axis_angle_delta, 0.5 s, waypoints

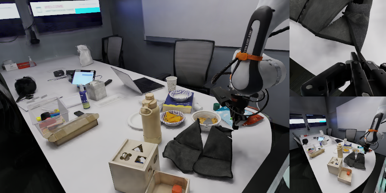R 292 -181 110, 1 1 -100, 72 -70 0, 6. Camera 15 527 604, 72 -56 -42, -65 -75 -10

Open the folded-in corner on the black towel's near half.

position: 0.0 -2.0 -2.6; rotation: -0.11 0.99 0.02 0.7; gripper: 0.0
